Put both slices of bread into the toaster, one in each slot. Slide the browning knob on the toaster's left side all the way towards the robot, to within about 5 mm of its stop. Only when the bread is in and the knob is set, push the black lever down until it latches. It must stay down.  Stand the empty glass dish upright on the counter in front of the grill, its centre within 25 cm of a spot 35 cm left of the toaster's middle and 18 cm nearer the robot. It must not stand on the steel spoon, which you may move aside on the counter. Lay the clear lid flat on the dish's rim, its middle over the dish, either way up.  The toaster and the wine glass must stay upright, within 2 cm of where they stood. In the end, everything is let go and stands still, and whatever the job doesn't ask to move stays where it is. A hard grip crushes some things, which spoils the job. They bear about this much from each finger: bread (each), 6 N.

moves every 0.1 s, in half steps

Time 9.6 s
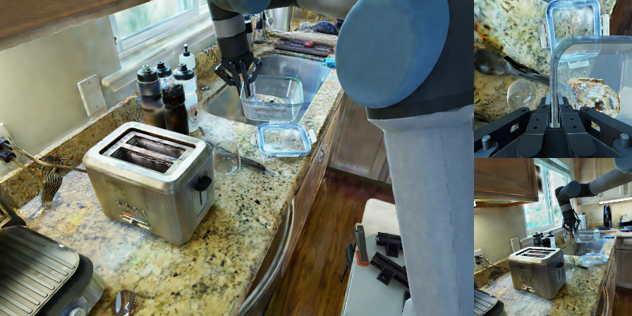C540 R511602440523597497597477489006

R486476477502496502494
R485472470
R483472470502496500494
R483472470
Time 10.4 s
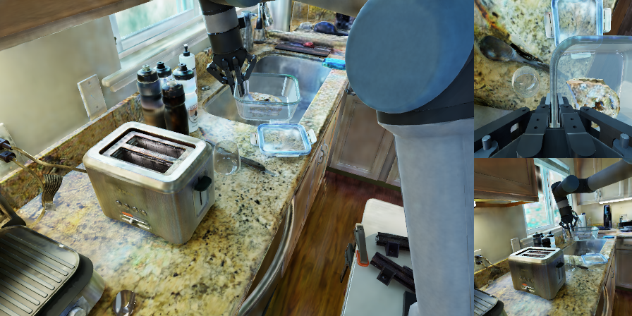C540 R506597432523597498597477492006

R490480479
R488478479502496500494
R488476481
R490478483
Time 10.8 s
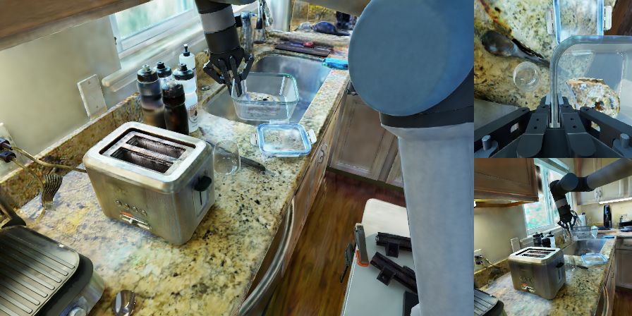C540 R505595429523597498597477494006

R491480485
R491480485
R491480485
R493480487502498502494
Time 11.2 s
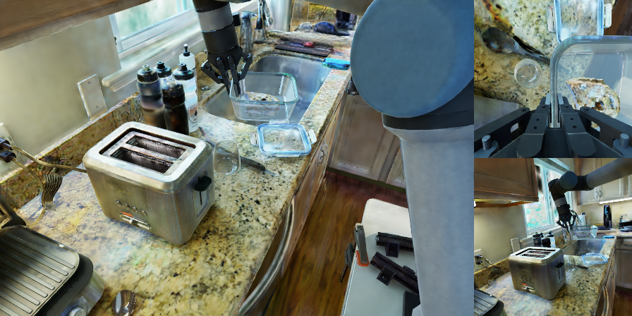C540 R504594427523597498597477494006

R493482489
R493484489
R493484489
R495484489
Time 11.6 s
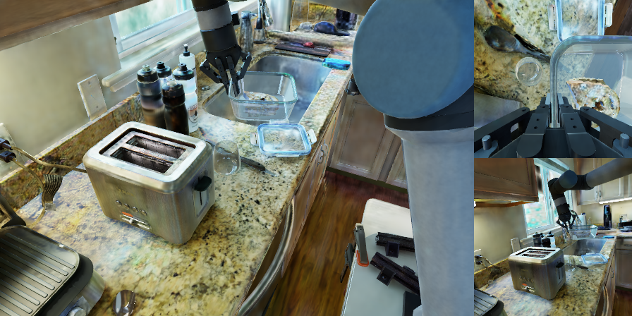C540 R503593426523597498597477494006

R495484489
R495484489502498500494
R495484491
R495484491
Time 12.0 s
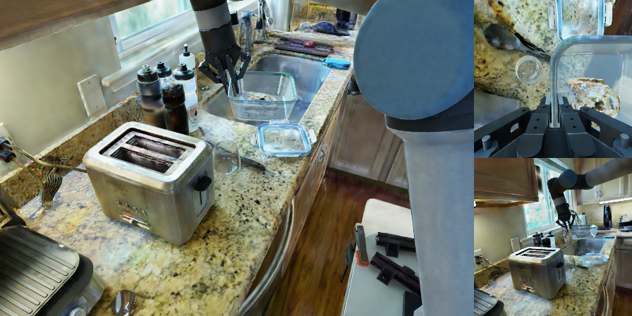C540 R503593425523597498597477495006

R495484491
R495484491
R495484491
R495484491
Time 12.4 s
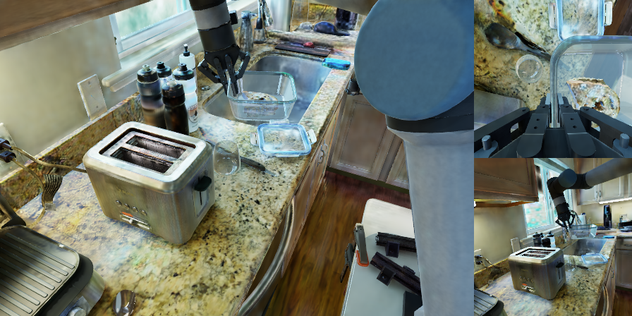C540 R502592424523597498597477495006

R495484491
R495484491502498502494
R495484491
R497484494
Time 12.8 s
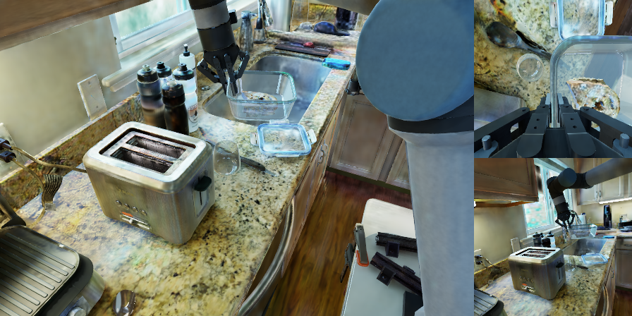C540 R502592423523597498597477496006

R496486496
R496488496
R496488496
R496488496
R498490498
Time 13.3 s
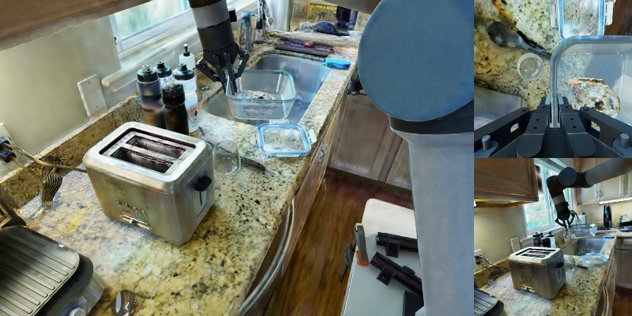C540 R501591423523597499597477496006

R498494498
hold
hold
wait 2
R486500481500498500494
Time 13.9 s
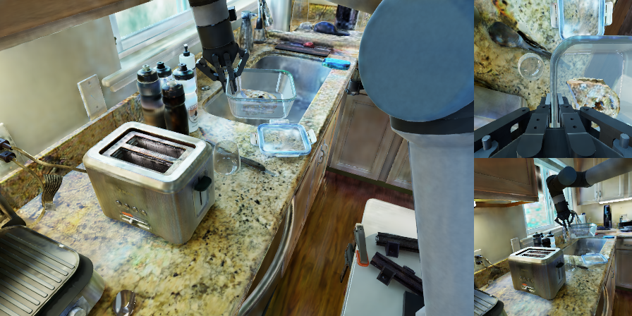C540 R501590422523597499597477496006

R447498425500494500494
R402498344500488500494
R373500267500482500494
R374502213500478500494
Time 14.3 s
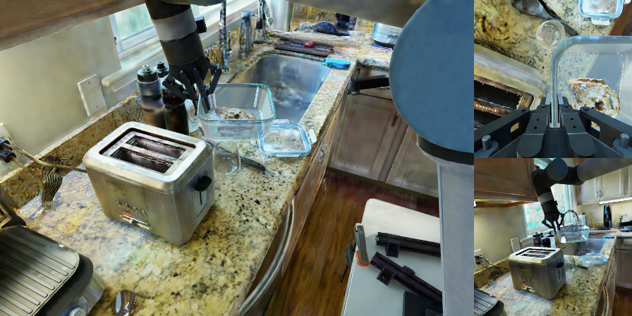C540 R483590392522597501597478504006

R423502304500484500494
R443504292498484500494
R459506271498484500494
R466506302500486500494
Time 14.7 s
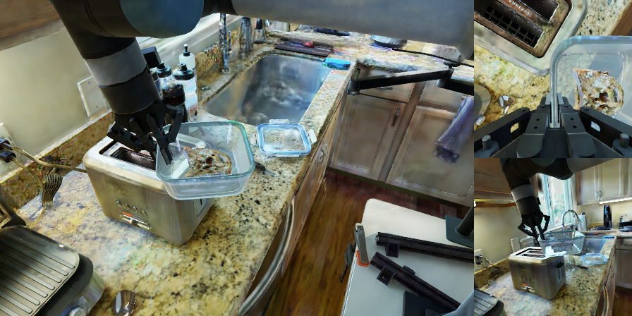C540 R472590350522598503596478515006

R487506330500488498494
R500508349500488498494
R504508350500490498494
R506506436
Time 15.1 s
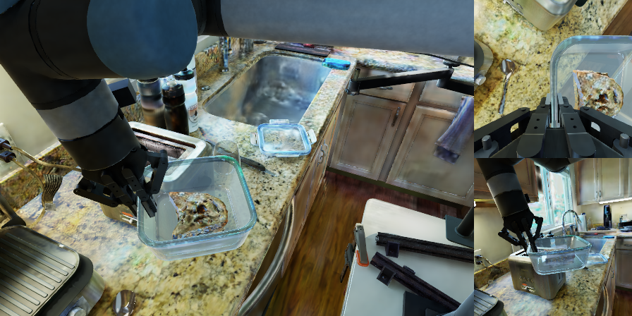C540 R471590325522597505595477521006

R501504486
R502504500
R502504500
R502504500
R502506500
R500504500
hold
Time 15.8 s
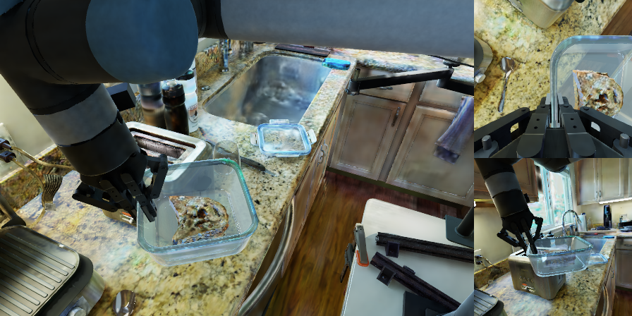C540 R471590324522597505595477521006

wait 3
R490526499500498500494
R468588493500496500494
R449668483500492500494
R445726469498490500494
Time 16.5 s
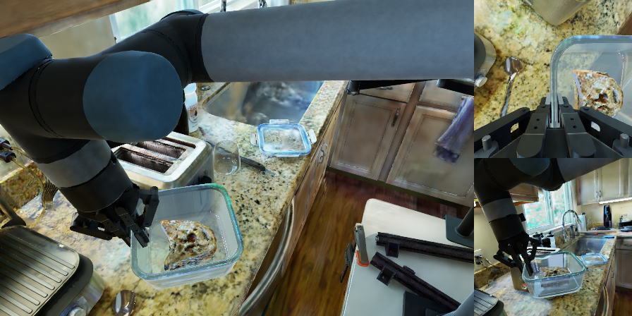C540 R465610322522597506595478523006

R460742458498490500494
R480716456500492500494
R495646467500494498494
R502568482
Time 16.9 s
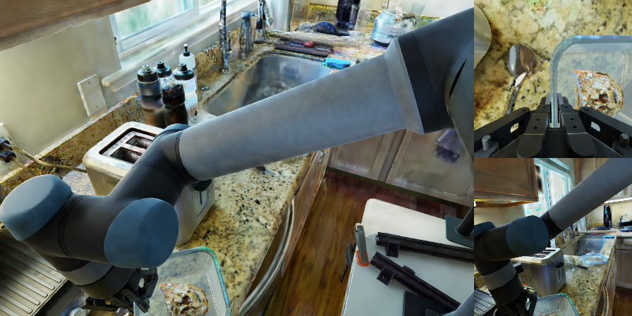C540 R461644315522597507593477528006

R501518494
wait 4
R500504498
R500506500
R500508500
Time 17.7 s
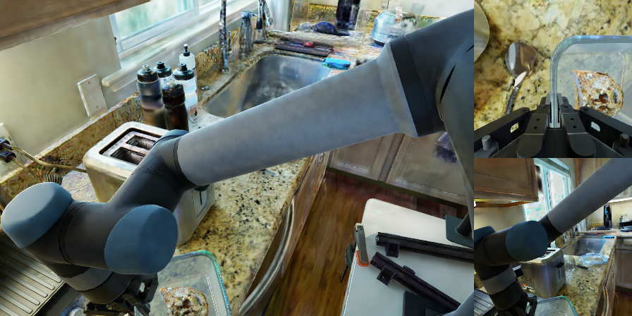C540 R461646315522597506593477528006

R500508500
R502508500
R502508500
R502508500
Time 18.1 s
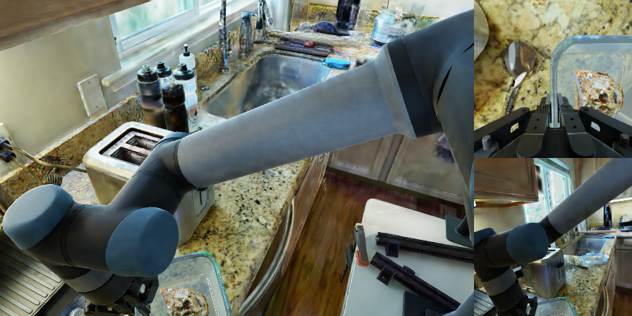C540 R461647315522597506593477528006

R500508500
R502508500
R502508500
R502506500
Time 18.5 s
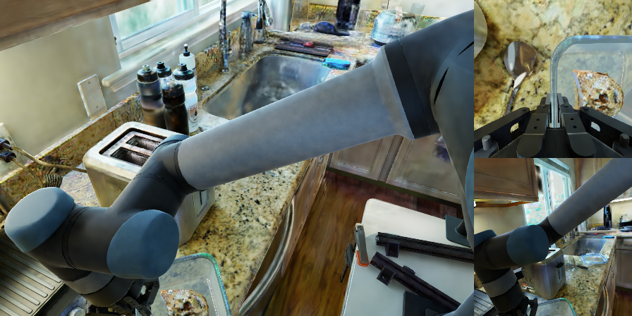C540 R461648315522597506593477528006

R500506500
R500508500
R500508500
R502508500
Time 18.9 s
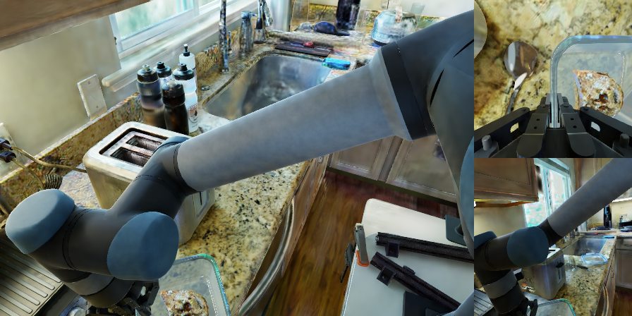C540 R461648315522597506593477528006

R502506500
R502504500
hold
hold
hold
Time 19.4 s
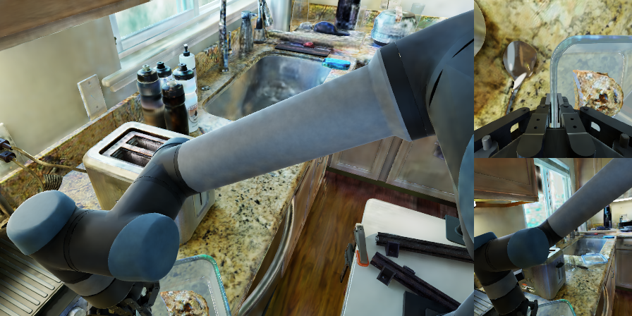C540 R461649315522597506593477528006

R500502500500500500530
R500502500500500500530
R500502500500500500530
R500500500500500500518
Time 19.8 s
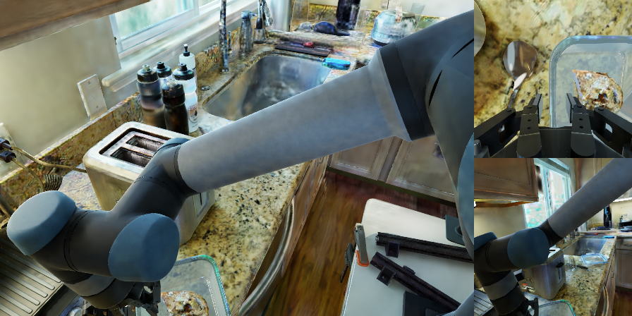C540 R461649315522597506593477528031

R500500500500500500505
hold
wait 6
R494456497502500502500
R486412495504498504500
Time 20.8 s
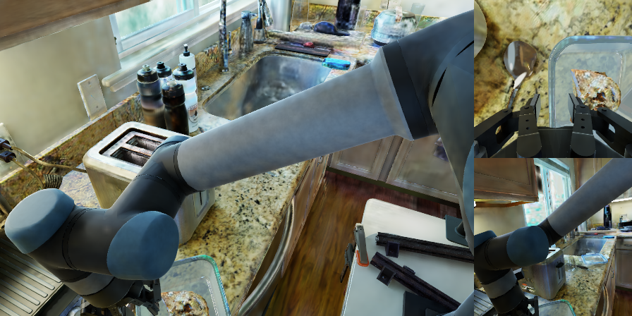C540 R461648315522597507593477528036

R494408495513494515518
R508436497522490526518
R520460500529486533532
R522464500529486533520
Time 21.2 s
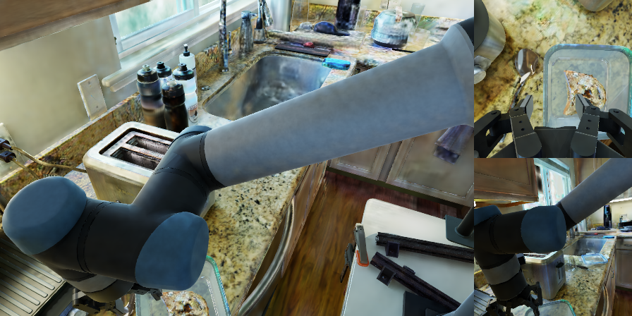C540 R463635314506598521594487532061

R522470500529486531531
R524470498529488531518
R514478497518492520515
R506488499507496509500
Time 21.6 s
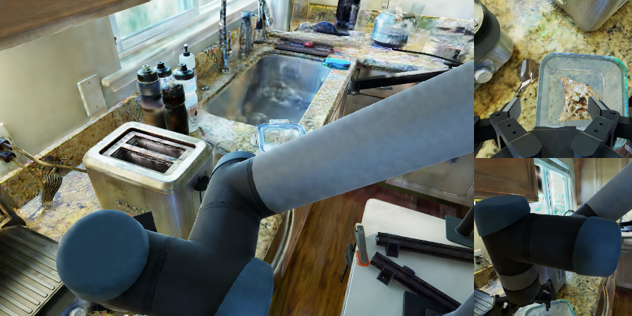C540 R466631314489593535593497537085

R498494500
R500494500
R500494500
R500494500
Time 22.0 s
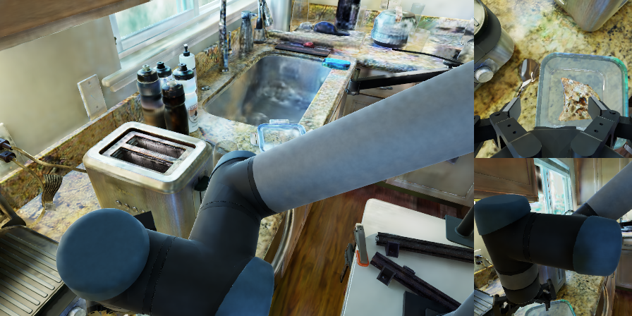C540 R466631314489593535593497537085

hold
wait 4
R512508499502500502500
R544526498505498507500
R577542495509496509500
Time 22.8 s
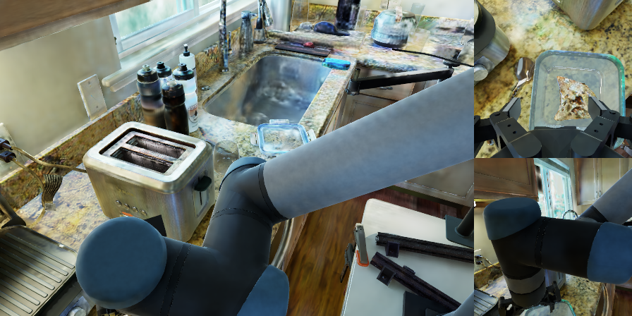C540 R471633314487592537593498538085

R573538495507496509500
R541520496
R510504497
hold
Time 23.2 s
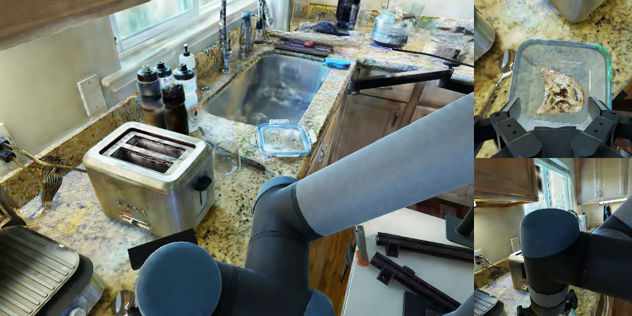C540 R478637314484591539592500539085

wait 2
R501512506500504498500
R503522512500506498500
R502530518502508496500
R502528518502508498500
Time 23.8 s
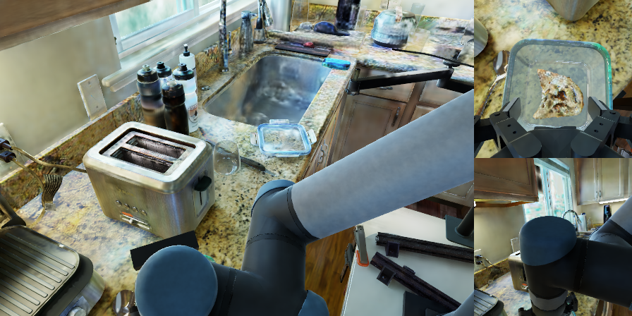C540 R479640315486591540593499536085

R502528518500508496500
R503526516500508498500
R503526514500506498500
R503522512500506498500
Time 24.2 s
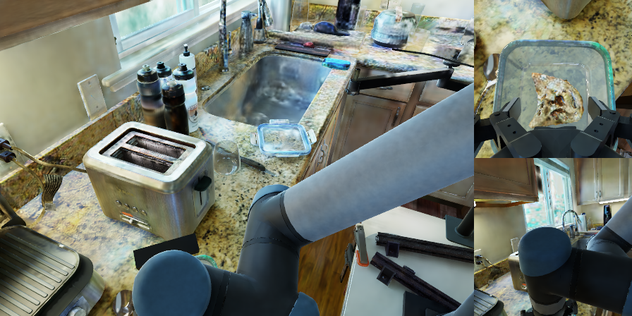C540 R479644318488591541595498532085

R503522510
R503522508
R501520508500502498500
R501520506
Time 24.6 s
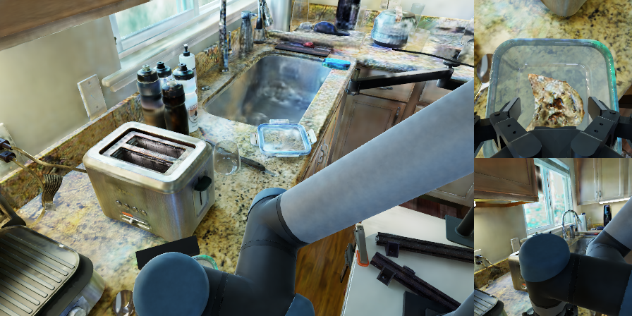C540 R479647319490591541595497530085

R501518506500504498500
R501516506
R503516506
R502512504
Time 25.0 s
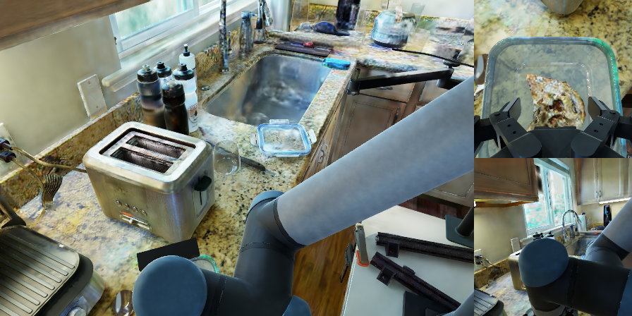C540 R479649320490591541596497529085

R502512502
R502512502
R502514502
R502512502
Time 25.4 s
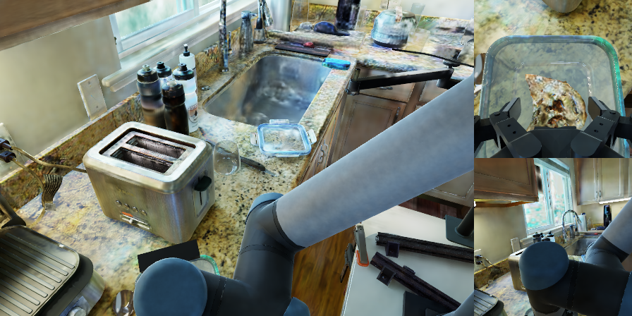C540 R479650320490591541596497529085

R502512502
R502512502
R502512502
R504512502
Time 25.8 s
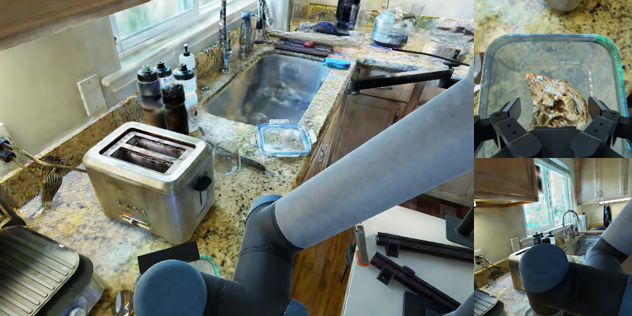C540 R479651320490591541596497529085

R504512502
R504512502
R504512502
R504512502
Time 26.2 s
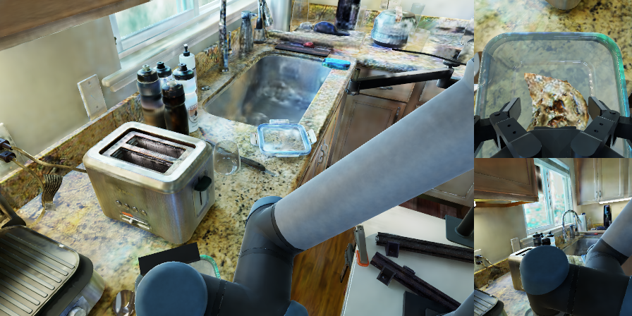C540 R479652320490591541596497529085

R504512500
R502512500
R502512502
R502510502
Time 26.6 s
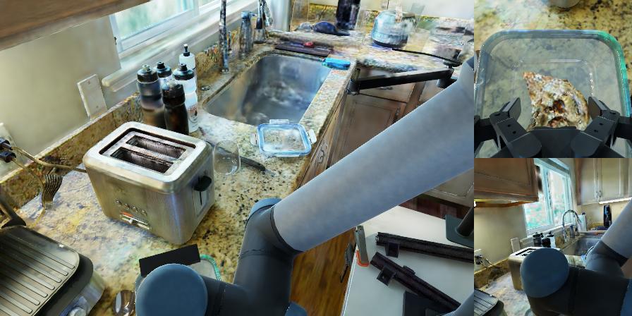C540 R479653320491591541596497529085

R502506500
R504506500
R504506500
R502504500
hold
